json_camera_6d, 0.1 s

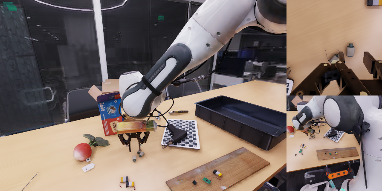R -38 241 633, 4 95 31, -100 6 -7, 40. Camera 506, -2 -95 -32
{"arm": {"position": [-0.038, 0.241, 0.633], "rotation": [0.083, 0.305, -0.949, -0.996, 0.065, -0.066], "gripper": 0.040}}

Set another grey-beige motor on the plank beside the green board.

{"arm": {"position": [-0.041, 0.270, 0.644], "rotation": [0.067, 0.315, -0.947, -0.997, 0.046, -0.055], "gripper": 0.040}}
